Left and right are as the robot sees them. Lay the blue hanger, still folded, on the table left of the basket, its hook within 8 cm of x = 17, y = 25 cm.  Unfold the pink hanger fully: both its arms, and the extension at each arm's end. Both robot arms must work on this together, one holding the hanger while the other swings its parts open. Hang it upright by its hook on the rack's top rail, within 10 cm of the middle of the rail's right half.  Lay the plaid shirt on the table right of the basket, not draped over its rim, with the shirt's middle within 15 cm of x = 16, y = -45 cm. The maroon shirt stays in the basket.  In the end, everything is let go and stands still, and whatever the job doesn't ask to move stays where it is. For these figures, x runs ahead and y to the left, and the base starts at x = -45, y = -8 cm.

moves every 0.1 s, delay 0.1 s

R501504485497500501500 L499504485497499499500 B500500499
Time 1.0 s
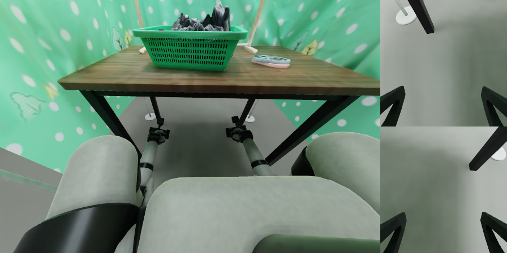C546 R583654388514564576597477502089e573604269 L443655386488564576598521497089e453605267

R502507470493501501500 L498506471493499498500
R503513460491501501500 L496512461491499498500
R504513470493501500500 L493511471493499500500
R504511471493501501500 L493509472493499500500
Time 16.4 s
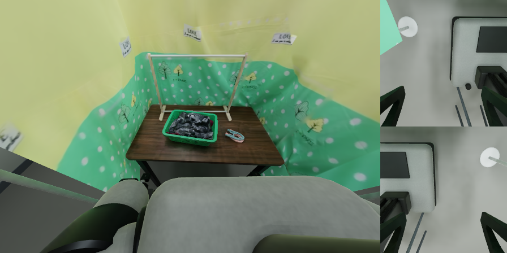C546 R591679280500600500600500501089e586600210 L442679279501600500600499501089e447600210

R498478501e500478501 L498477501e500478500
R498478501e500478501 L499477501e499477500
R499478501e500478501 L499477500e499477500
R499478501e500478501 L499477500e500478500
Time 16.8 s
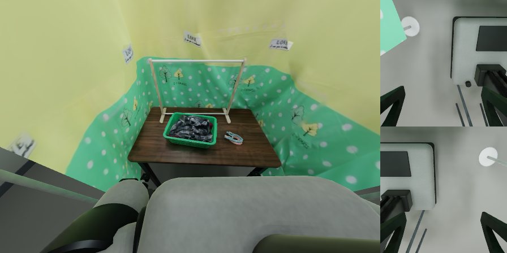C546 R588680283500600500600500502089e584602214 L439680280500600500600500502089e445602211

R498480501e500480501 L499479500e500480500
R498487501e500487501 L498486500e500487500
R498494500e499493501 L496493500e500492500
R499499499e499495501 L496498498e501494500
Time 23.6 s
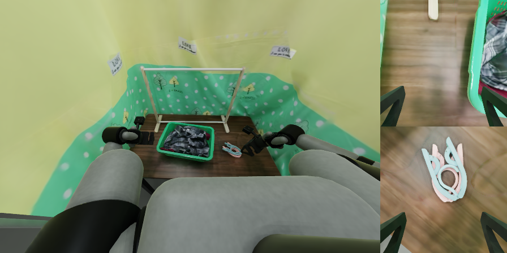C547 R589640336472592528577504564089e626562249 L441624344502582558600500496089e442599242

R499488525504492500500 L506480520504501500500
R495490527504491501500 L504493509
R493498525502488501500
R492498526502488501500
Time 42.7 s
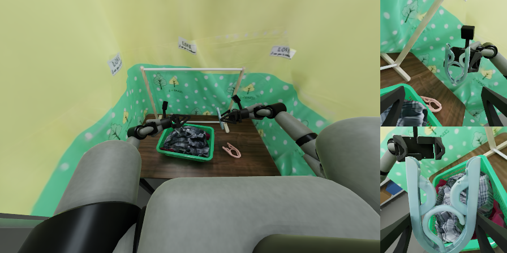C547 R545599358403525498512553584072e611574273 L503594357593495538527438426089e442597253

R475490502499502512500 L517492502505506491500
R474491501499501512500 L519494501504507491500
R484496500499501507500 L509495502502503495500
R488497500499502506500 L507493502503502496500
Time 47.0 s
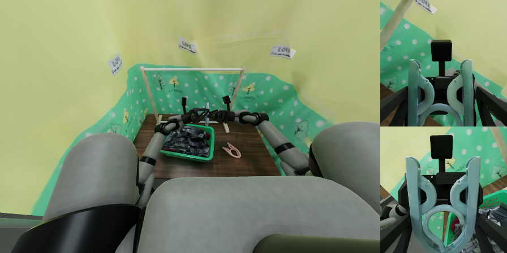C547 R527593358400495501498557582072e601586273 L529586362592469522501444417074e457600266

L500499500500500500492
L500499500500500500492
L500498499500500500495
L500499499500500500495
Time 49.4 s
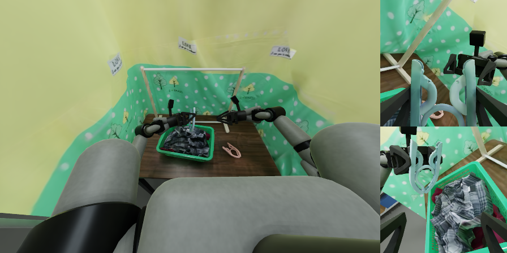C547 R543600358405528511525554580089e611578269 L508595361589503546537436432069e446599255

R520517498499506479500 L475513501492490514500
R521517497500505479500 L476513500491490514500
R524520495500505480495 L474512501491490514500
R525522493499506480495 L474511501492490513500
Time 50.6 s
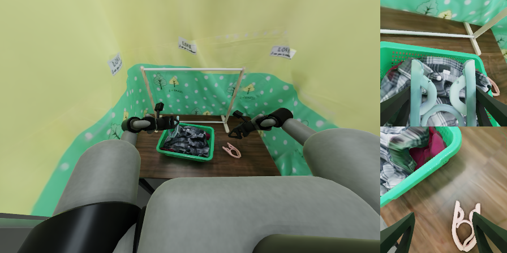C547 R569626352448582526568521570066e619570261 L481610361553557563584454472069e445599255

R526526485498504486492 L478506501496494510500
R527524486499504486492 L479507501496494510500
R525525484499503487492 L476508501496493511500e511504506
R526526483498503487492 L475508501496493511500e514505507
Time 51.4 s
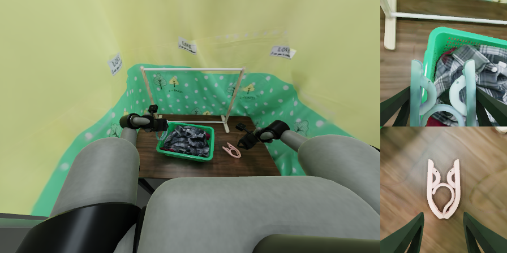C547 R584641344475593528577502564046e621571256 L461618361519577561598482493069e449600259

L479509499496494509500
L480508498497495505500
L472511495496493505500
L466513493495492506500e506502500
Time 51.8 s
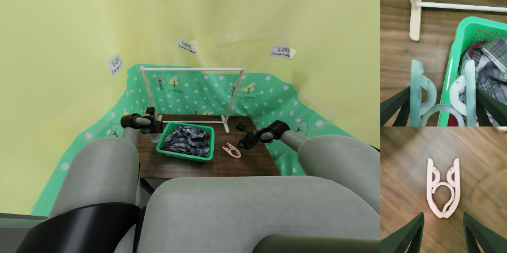C547 R585642344475593528577502564046e621571256 L452623360504582557600494502069e451601260

L478508494496495504500e508503500
L490507495498497500500
R500498501 L488508494498496499500
L484508493498496499500
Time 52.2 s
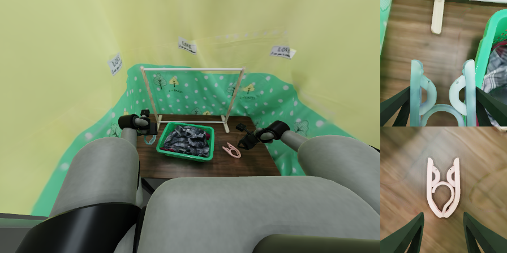C547 R585642344475593528577501564046e621571255 L442626358494584553599500510069e452601260

L488507494498497499500
L491505495e505502499
L492504496498498499500e506502500
L495503495498498499500
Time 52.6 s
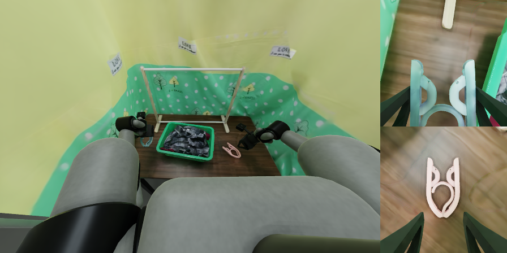C547 R585642344475593528577501564046e621571255 L437629356493586551599500514069e453602259

Re502494503 L496503497499498500500
Re502493503 L491504496
R501498500 L491504496499497500500
R501498501 L494503497
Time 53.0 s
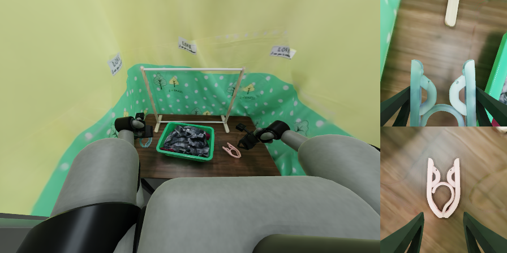C547 R585641344475593528577501564046e621570256 L435630355492586550599500516069e453602259

L497501499
hold
hold
hold
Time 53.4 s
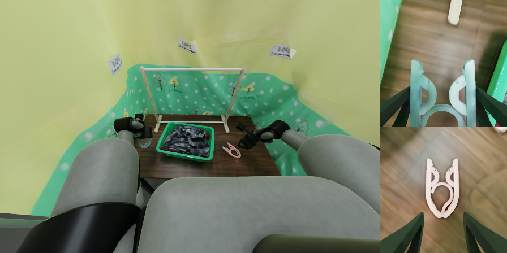C547 R585641344475593528577501564046e621569256 L434631355492587549599500517069e453602259

hold
hold
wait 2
L492504511498494501500
L484508523497487502500
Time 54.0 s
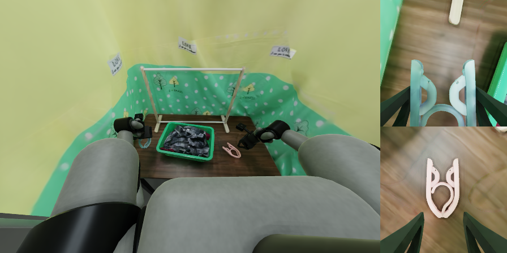C547 R585641344475593528577501564046e621569256 L433632355491587548598500519069e454602260

L483506533497484502500
L486501536499484501500
L486511527498488501500e523484537
L500500500500500500500 B500500500
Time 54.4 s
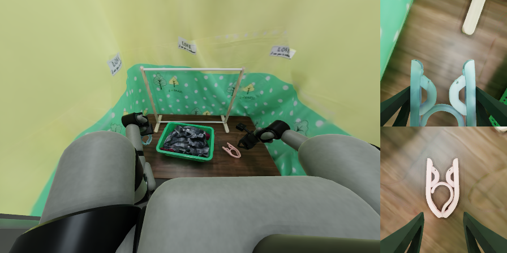C547 R585641344475593528577501564046e621569256 L428638363481589541593504536069e461600271

L500500500500500500500
L498503500
L491500504499497502500
L500492505
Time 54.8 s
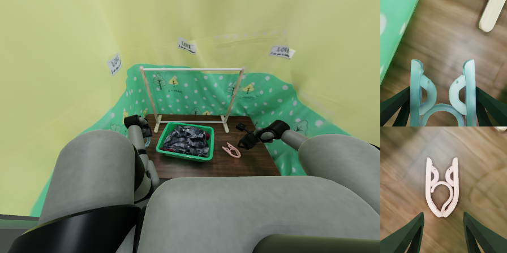C547 R585641344475593528577501564046e621569256 L426642362479590537592505539069e464599273

L500493503
L500495502
L500496501
L500496502
L500497501
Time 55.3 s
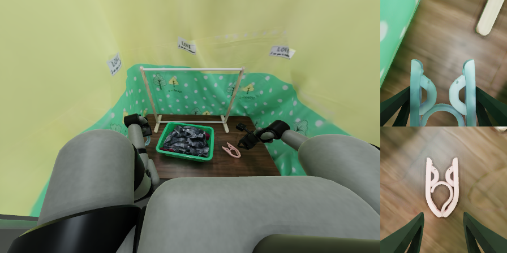C547 R585641344475593528577501564046e621569256 L426641363479590538592505539069e464599274

L500497500
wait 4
L500502500500502500500
L501505501499503500500
L502506502499504500500
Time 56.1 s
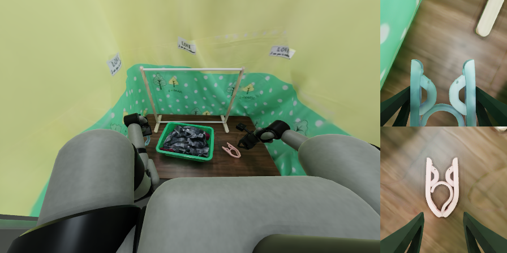C547 R585641344475593528577501564046e621569256 L425641363478590538592506539069e464599274

L504508503499504499500
L503506504500504499500e499498500
L503506504500504499500
L505506504500504499500
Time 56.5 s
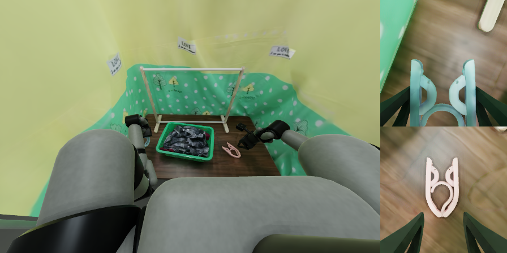C547 R585641344475593528577501564046e621569256 L425643363479591536593508535069e462598274

L506507505500505498500
L503505504500504498500
L502504503500503499500
L505505505501504498500
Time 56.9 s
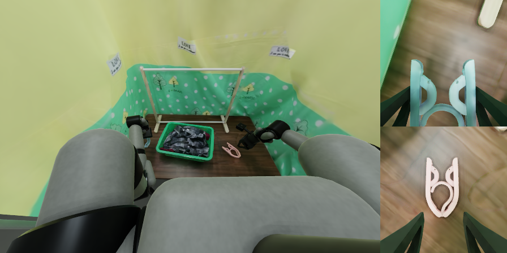C547 R585641344475593528577501564046e621569256 L425646363480591536594508532069e461598274

L506506504501504498500
L504506503500503498500
L504507503500503498500
L504507503500503498500
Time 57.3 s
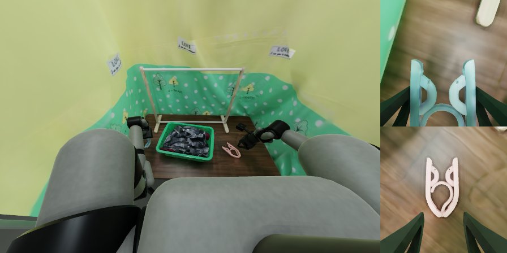C547 R585641344475593528577501564046e621569256 L426648363482592536595508529069e459598273

L504505503501502498500
L505506503501502498500
L505506503500503498500
L505508502500503498500
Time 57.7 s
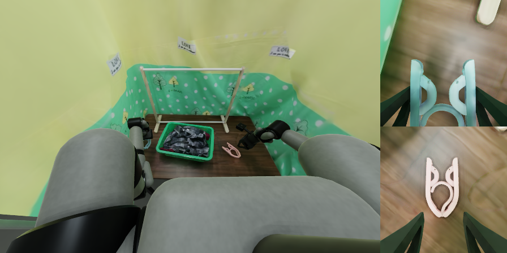C547 R585641344475593528577501564046e621569256 L426651363483592536596507528069e459597273

L503507503501502498500
L504505503501502498500
L505507502500502498500
L504507502500503498500
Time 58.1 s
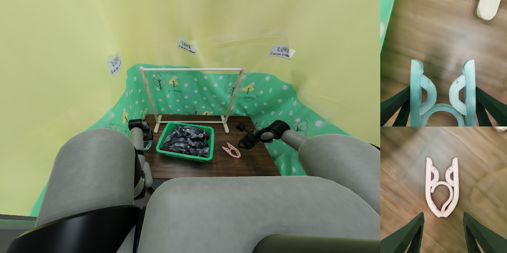C547 R585641344475593528577501564046e621569256 L426653363484592535596507527069e458597273

L504507502500502498500
L503505503501502498500
L504506503501502498500
L504505502501502498500
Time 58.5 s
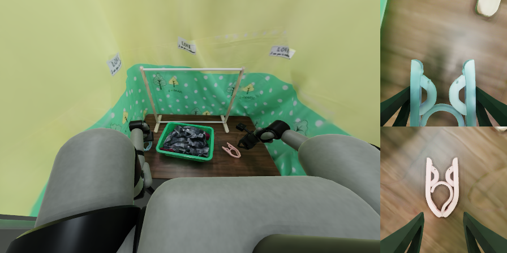C547 R585641344475593528577501564046e621569256 L426656363485592535597506525069e458597273

L504506502500502498500
L503507502500502498500
L504507502500502498500
L503506503501502498500
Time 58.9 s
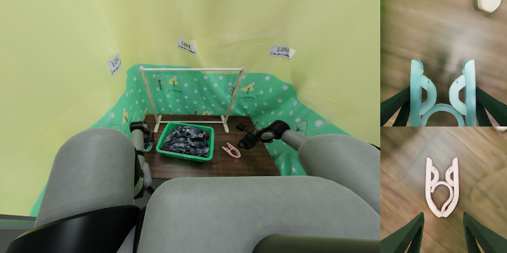C547 R585641344475593528577501564046e621569256 L426659363486593535597505524069e457597274

L503506503501502498500
L503505502
L504506502
L504507503501502498500
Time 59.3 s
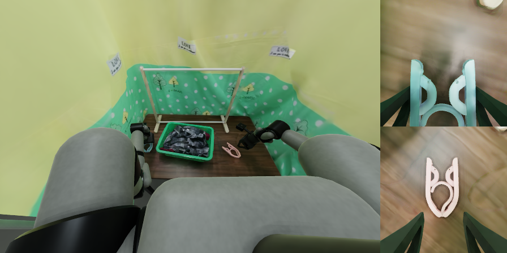C547 R585641344475593528577501564046e621569256 L426661363487593535597504524069e457596274

L504506502501502498500e494496500
L504505502
L500505502500501499500
L499506501
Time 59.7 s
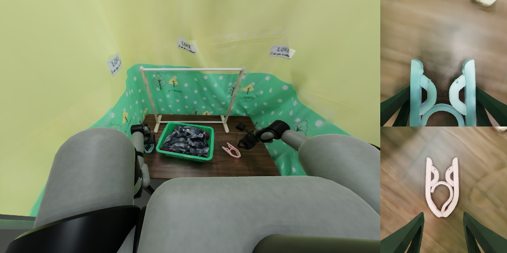C547 R585641344475593528577501564046e621569256 L428664364490593535597502522069e456596274

L501505502
L501505502
L502504502
L502504502
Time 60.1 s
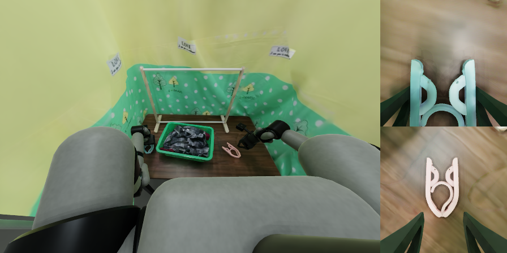C547 R585641344475593528577501564046e621569256 L427666363490593535597502523069e456595275

L502504503
L502503502
L503501502
L503501501
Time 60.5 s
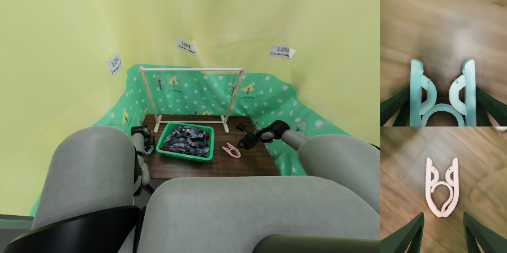C547 R585641344475593528577501564046e621569256 L426667364489593535597503523069e456595275

L503501501
L503500501
L503501501
L503500501
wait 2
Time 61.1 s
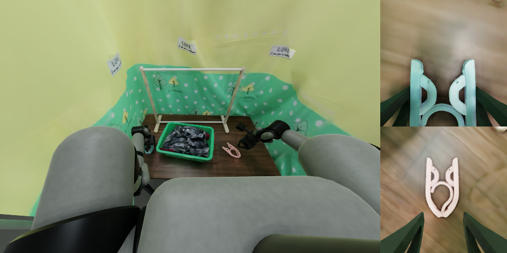C547 R585641344475593528577501564046e621569256 L427667364490593535597502522069e456595275

hold
hold
L501499501500500499521
L501499501500500499521
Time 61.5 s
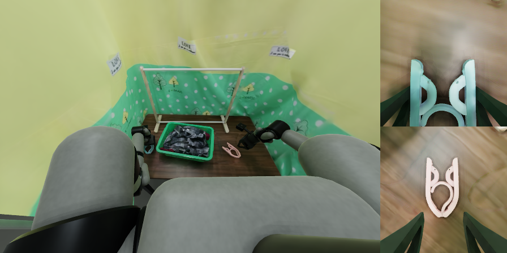C547 R585641344475593528577501564046e621569256 L427667364490593535598502522072e456595275

L501500499500500500514
hold
hold
hold
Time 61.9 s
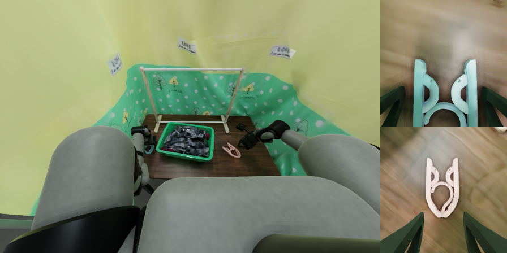C547 R585641344475593528577501564046e621569257 L427667364490593535598502522088e456595275

hold
R501506502498500498500 L500486500
R501513504495500496500 L500473500501500502500
R501514507494501495500 L498463499502501502500
R500510511496500495500 L497462498503502502500
R501509511496500495500 L497465494503503502500
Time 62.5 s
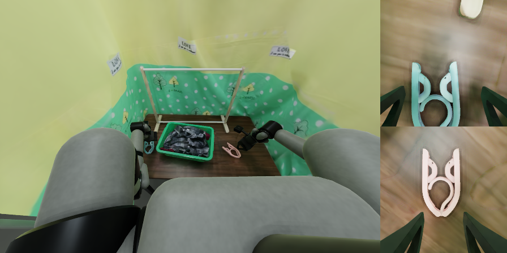C547 R586648344481596521577501564046e618571261 L430656366491591539598501519088e455596272

R501511508495500496500 L500465494503504501500
R500505507498500498500 L499478495
R500505507498500497500 L505480496503503500500
R501510506496500496500 L514476494504506499500
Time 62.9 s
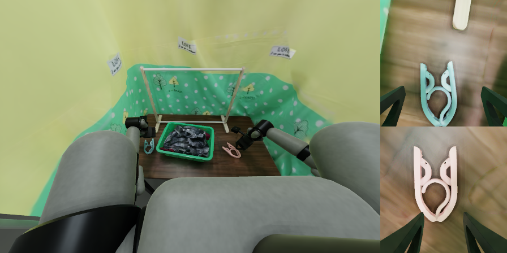C547 R586652347486598516577501563046e615572267 L431645365491589545599503514088e453598268

R499508504496500497500 L513479495503505498500
R499506506497500498500 L513481495503506499500
R500507507497500497500 L518479494504507499500
R501508505497500497500 L518479494504507500500
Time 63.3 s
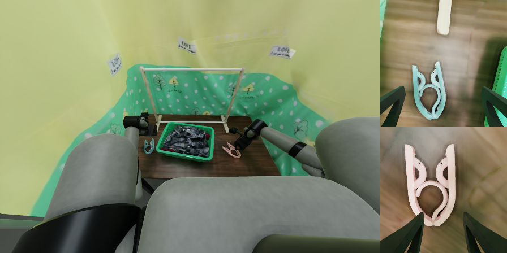C547 R587657348491599510578501563046e611573272 L437636364497586551600500506088e451599264

R498505504497499498500 L517484496502507500500e489496493
R500503504498499498500 L515490496501506499500e488494495
R500501505499500498500 L508490498501504502500
R499502503 L505491499502503502500
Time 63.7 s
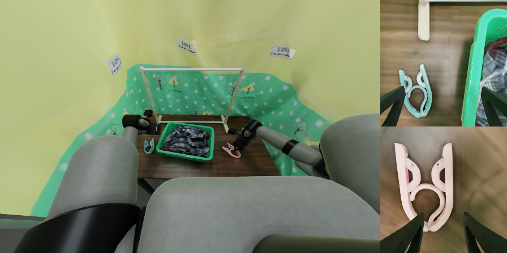C547 R587660349494600507577501563046e608573275 L445630363504584555600497497088e448599261

R499502502499500499500 L506492499502503501500
R500502501 L504494499
R499500502499500499500 L505495499501502501500
R500500502 L506494499501503501500
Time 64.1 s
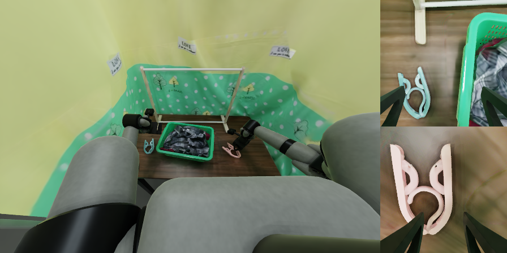C547 R587661349495600505578500563046e607574277 L448627363505582557600499493088e448598260

R500500502499499499500 L505494499
R500501501 L503495500501502501500
L502496500e493495500
R499498502 L500498500e493495500
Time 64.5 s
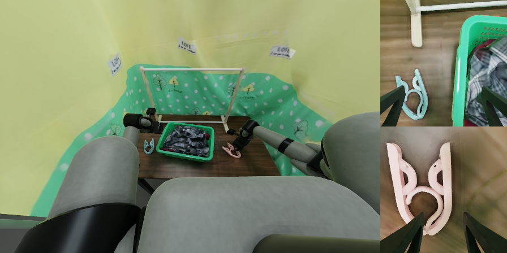C547 R587662349496600504578501563046e606574278 L451626363507581558599499490088e447598260

R500498502 L496498500
R500498501 L496499500
L496499500
L496499500
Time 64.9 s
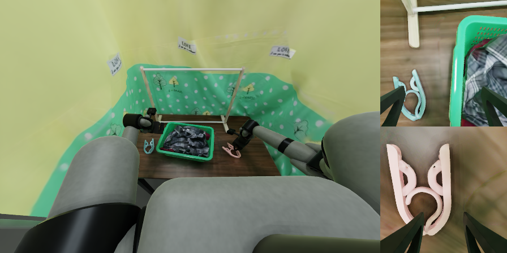C547 R587662350496600504577500563046e606574278 L451626363508581558599499489088e446598259

L497499500
L498498500
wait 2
R499502501
R499505501
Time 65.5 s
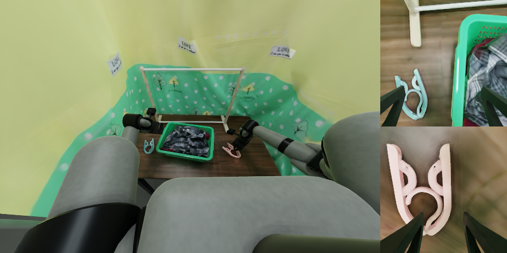C547 R587662350496600504577500563046e606574278 L451626363507582557599499489088e445597259

R499506500
R499506500
R499507499
R499507499
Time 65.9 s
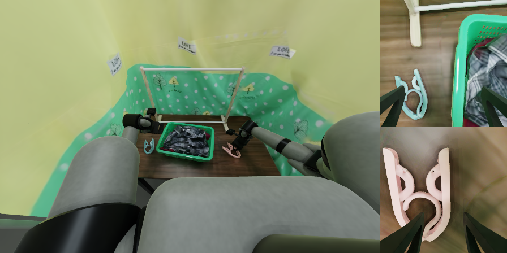C547 R587664351496600505577500564046e605575279 L451626363507582557599499489088e445597259

R500507499499500500500
R500508498
R499505499
R499503500
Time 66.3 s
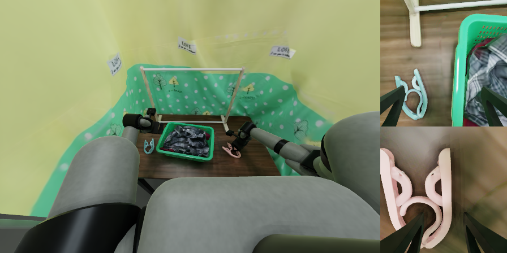C547 R587666351496600504577500564046e603576279 L451626363507582557599499489088e445597259

R500504499
R501505498
R500505498
R500505499
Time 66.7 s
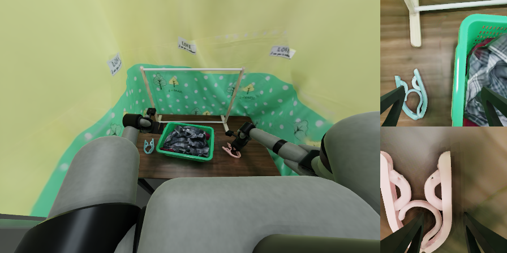C547 R586668351496600504577500564046e603576280 L451626363507582557599499489088e445597259

R501506498
R501504498
R500500500
hold
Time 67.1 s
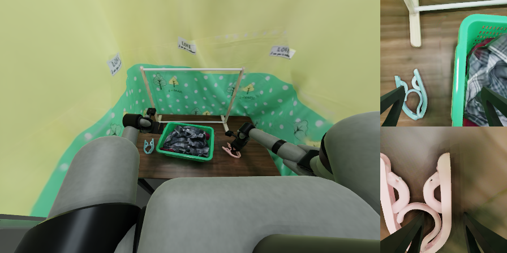C547 R586668351496600504577500564046e602576280 L451626363507582557599499489088e445597259

R501499499
R500499498
R500499498
R501500498500500500492
R501500498500500500492
R501500498500500500485
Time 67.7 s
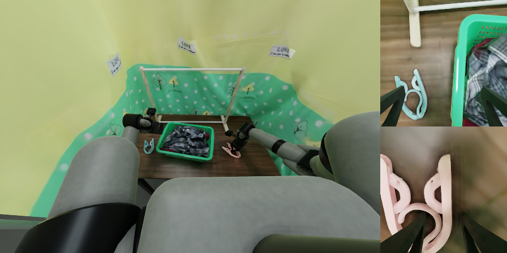C547 R586668352496600504577500564040e602576280 L451626363507582557599499489088e445597259

R501500498500500500485
R501500498500500500485
R501500498500500500485
R501500498500500500487
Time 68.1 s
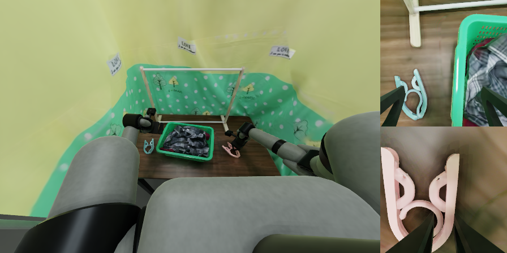C547 R586668352496600505576500564022e602576280 L451626363507582557599499489088e445597259

R501500499500501500487
R501500499500501500492
R500501498499500500492
R499501498499500500492
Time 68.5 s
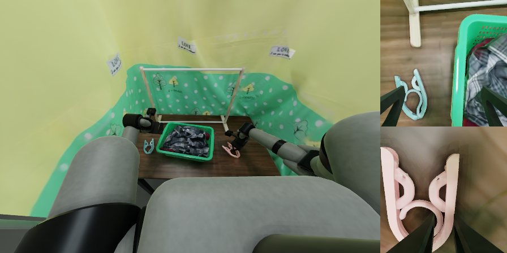C547 R586668352496600505576500564022e602576280 L451626363507582557599499489088e445597259

R500500500
hold
R502500499
R502500499
hold
R501496499
R501493499
R500486499
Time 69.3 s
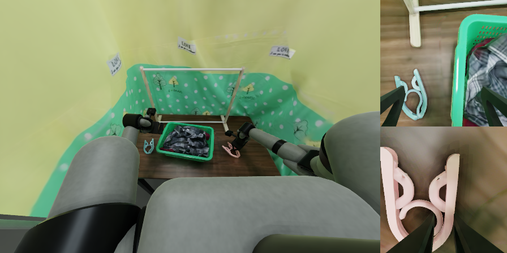C547 R586668351496600504577500564022e602576280 L451626363507582557599499489088e445597259

R499480501
R499476502
R500473504
R500480505
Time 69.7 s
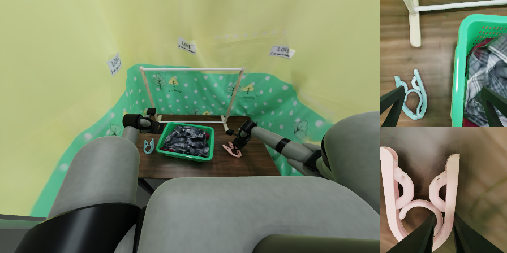C547 R586662350496600504577501564022e605574279 L451626363507582557599499489088e445597259

R500489504
R499495502
R498496501
R498496501
R498496501
R499496502
